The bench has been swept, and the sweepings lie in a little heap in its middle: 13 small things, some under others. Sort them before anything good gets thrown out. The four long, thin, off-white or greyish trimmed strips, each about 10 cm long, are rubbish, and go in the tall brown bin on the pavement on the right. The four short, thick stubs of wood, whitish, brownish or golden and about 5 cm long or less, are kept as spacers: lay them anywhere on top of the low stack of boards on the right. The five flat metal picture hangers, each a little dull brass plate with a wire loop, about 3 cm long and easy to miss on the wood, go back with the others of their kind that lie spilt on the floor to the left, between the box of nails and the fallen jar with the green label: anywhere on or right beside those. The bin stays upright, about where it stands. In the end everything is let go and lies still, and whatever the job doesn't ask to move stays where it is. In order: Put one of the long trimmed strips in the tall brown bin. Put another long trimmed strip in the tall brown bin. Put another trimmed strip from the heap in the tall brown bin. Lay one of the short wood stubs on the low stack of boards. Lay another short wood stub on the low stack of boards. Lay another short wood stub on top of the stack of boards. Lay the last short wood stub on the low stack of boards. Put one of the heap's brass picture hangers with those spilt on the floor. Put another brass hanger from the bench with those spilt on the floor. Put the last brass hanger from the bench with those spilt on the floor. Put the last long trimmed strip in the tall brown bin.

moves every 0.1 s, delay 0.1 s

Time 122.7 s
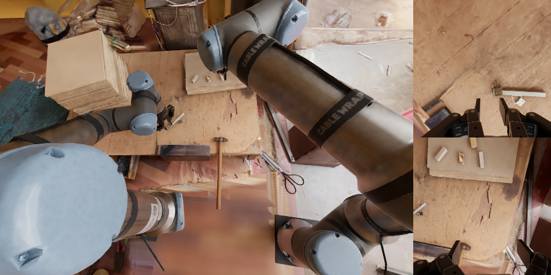C568 R520638364500600500598500519087 L443689341500600500561500579034

L507499506
L504499503
L502499502
hold
hold
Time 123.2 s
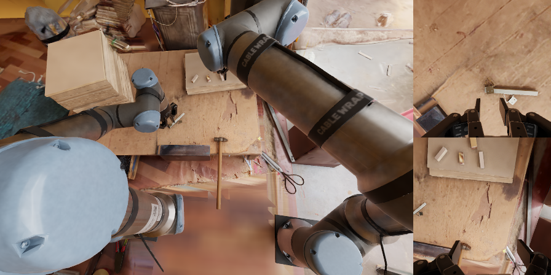C568 R520638364500600500598500519087 L445689342500600500561500580034

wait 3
L496507502
L493513504
L492516505
L493518504
L495517503
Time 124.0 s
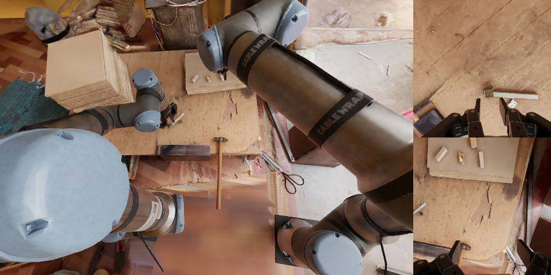C568 R520638364500600500598500519087 L444692344500600500561500579034

L497516502
L498512501
L498509500
L499506499
L499504499
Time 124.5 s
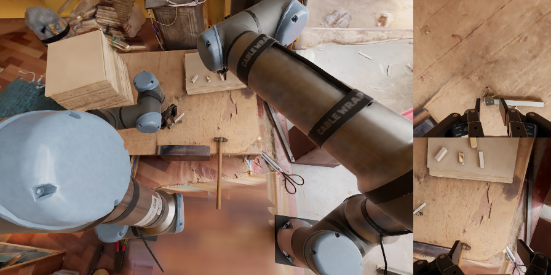C568 R520638364500600500598500519087 L443695344500600500561500579034

L499503499
L499502499
L499502499
L500502499
L500501500500500500467
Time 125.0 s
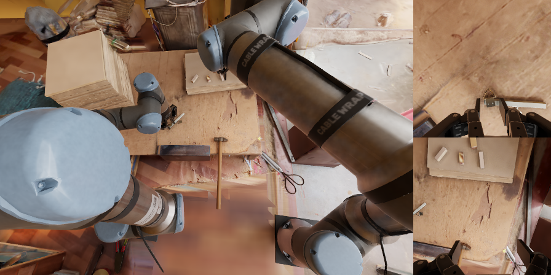C568 R520638364500600500598500519087 L443696344500600500561500580034

L500501500500500500467
L499500501500500500467
hold
L499493501500500500481
L500487501500500500481
